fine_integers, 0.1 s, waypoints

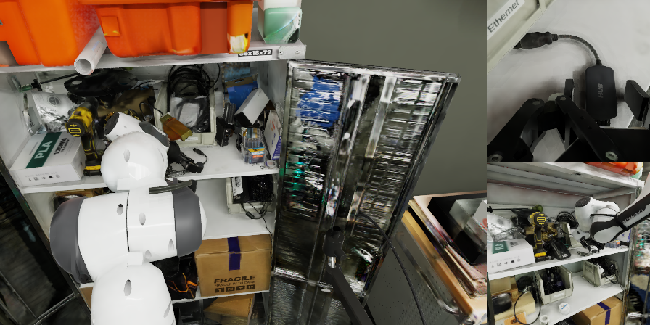R 713 -18 330, 39 -54 -74, -81 -59 0, 51. Camera -164 -149 1011, 79 -3 -61, -5 -100 0
71273,-1832,32972,23745,-12033,9087,5092

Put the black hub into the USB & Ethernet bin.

71052,-1822,33173,23724,-12039,9083,5218
